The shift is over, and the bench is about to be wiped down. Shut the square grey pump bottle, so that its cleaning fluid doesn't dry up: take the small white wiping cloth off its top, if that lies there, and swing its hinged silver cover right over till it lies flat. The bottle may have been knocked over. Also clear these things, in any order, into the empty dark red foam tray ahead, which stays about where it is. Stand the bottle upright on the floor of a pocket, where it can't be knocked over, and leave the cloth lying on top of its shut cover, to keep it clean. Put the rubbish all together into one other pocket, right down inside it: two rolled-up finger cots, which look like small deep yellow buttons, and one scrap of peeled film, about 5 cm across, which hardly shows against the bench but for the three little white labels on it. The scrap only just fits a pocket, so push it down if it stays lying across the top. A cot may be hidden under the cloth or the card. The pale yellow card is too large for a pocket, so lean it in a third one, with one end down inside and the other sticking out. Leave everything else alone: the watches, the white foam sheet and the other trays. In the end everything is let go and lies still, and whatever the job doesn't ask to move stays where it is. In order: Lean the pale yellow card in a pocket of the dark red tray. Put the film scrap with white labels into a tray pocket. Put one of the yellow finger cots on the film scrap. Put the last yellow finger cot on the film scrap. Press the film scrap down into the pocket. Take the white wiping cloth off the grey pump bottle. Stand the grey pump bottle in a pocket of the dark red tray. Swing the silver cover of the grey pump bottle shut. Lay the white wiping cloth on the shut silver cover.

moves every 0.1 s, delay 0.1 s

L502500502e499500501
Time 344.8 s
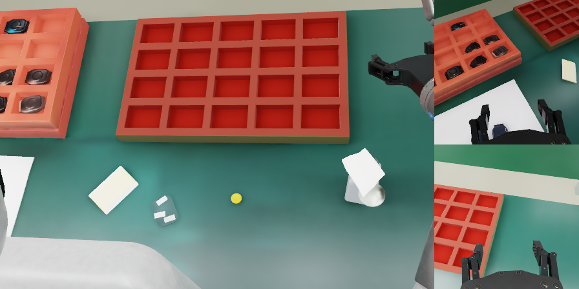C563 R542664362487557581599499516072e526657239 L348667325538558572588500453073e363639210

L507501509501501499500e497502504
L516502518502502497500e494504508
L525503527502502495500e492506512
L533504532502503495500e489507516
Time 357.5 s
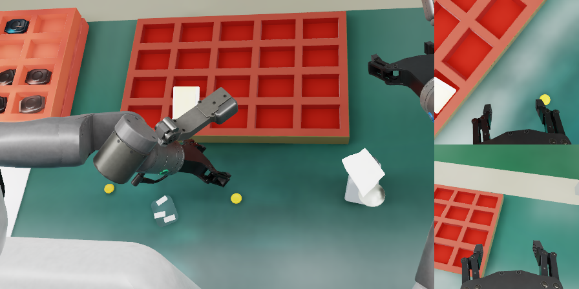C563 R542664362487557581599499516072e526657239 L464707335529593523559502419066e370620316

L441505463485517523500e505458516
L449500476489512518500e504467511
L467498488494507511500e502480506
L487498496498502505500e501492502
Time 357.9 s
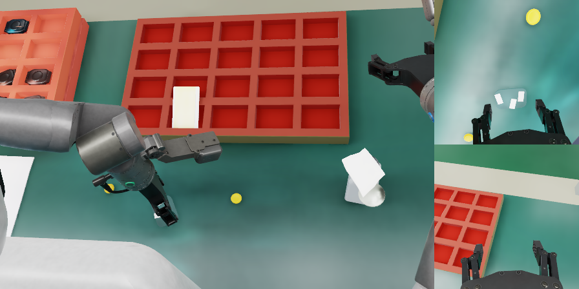C563 R542664362487557581599499516072e526657239 L442709321502600501539500408066e372606322

L498500498
hold
hold
hold
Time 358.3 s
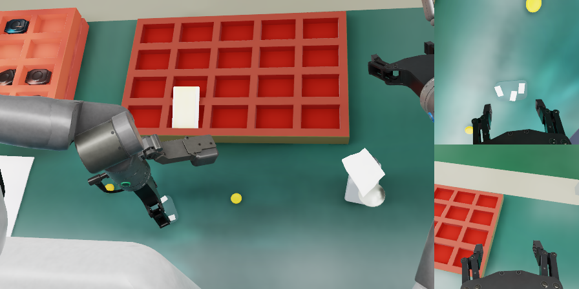C563 R542664362487557581599499516072e526657239 L440708321500600500539500408066e372604322

hold
L500506499
L499512499
L499516498
L498516498e507498503
L499511498e508493504
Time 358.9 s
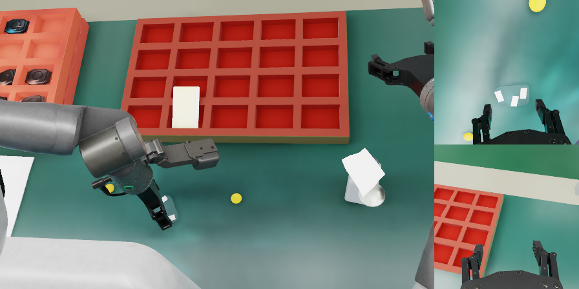C563 R542664362487557581599499516072e526657239 L440713320500600500539500408066e373606322

L498507502
L499507502
L499507500
L500506499
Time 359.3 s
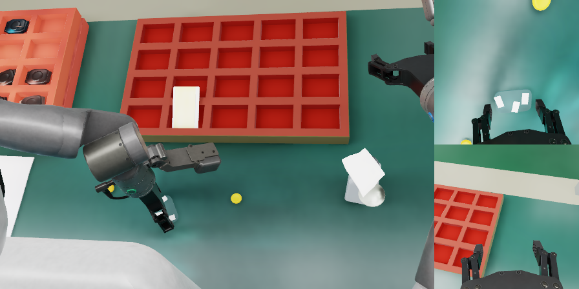C563 R542664362487557581599499516072e526657239 L440716320500600500539500408066e376605323

L500505499e505495503
L500504499e505493503
L498503501
L499503501
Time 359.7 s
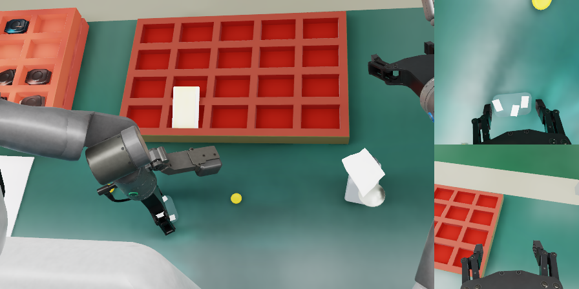C563 R542664362487557581599499516072e526657239 L440718320500600500539500408066e377605323

L499503500500500500482
L499503500500500500482
L498501499500500500488
L497500499
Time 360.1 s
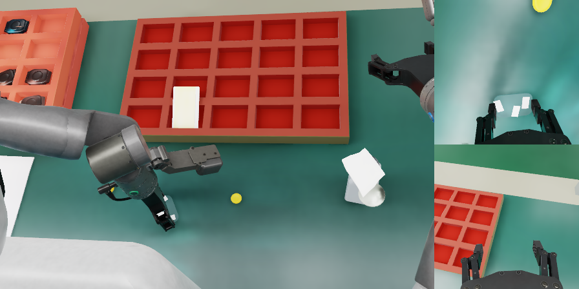C563 R542664362487557581599499516072e526657239 L441717320500600500538500408053e377605323

L497500499
L498500499
L498494499500500500506
L499488499
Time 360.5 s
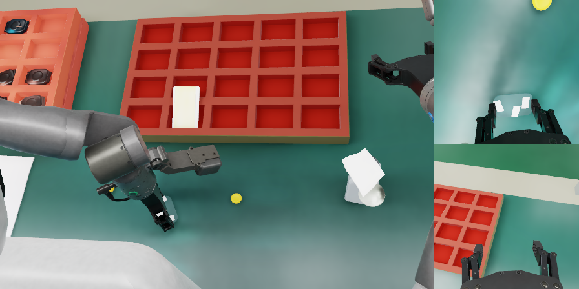C563 R542664362487557581599499516072e526657239 L440717320500600500539500408053e377604323

L500491501e501488502
L501490502e502487503
L499487500
L499485500
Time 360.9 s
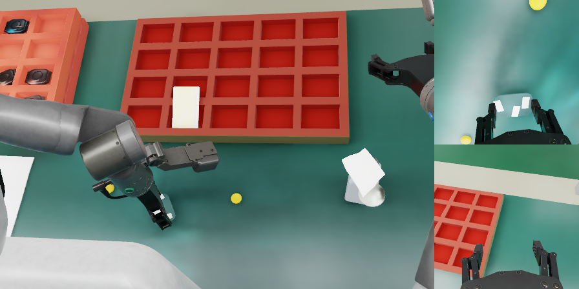C563 R542664362487557581599499516072e526657239 L440713320500600500539500408053e377600324

L500485501
L500484501
L500484501
L500484501e501482501
